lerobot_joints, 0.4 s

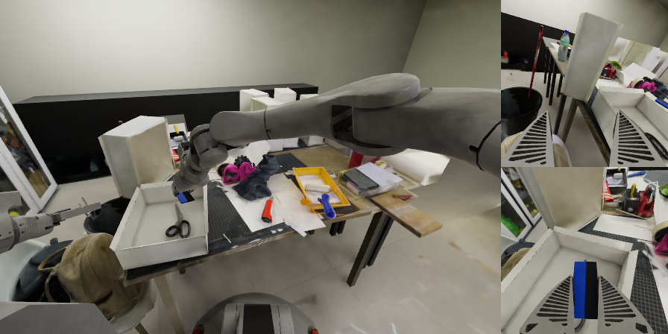R joints 8 1 -107 -72 130 -23 -35, 351 270 149, 48 44 -76, 58 -81 -10, 43. L joints 112 43 -45 -93 -48 36 -38, 262 574 142, 90 -18 -40, -7 -96 28, 113. Base. Camera -235 23 590, 87 1 -50, 1 -100 0
{"right_j1.pos": 7.7, "right_j2.pos": 1.1, "right_j3.pos": -107.4, "right_j4.pos": -71.8, "right_j5.pos": 130.1, "right_j6.pos": -22.6, "right_j7.pos": -35.0, "right_grip.pos": 36, "left_j1.pos": 111.6, "left_j2.pos": 42.6, "left_j3.pos": -44.5, "left_j4.pos": -92.7, "left_j5.pos": -47.6, "left_j6.pos": 36.4, "left_j7.pos": -37.6, "left_grip.pos": 94, "forward.pos": 0.0, "left.pos": 0.0, "turn_left.pos": 0.0}

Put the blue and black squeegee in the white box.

{"right_j1.pos": 3.0, "right_j2.pos": 8.8, "right_j3.pos": -105.5, "right_j4.pos": -65.9, "right_j5.pos": 130.7, "right_j6.pos": -20.1, "right_j7.pos": -39.4, "right_grip.pos": 32, "left_j1.pos": 111.6, "left_j2.pos": 42.6, "left_j3.pos": -44.5, "left_j4.pos": -92.7, "left_j5.pos": -47.6, "left_j6.pos": 36.4, "left_j7.pos": -37.6, "left_grip.pos": 95, "forward.pos": 0.0, "left.pos": -0.1, "turn_left.pos": 0.0}
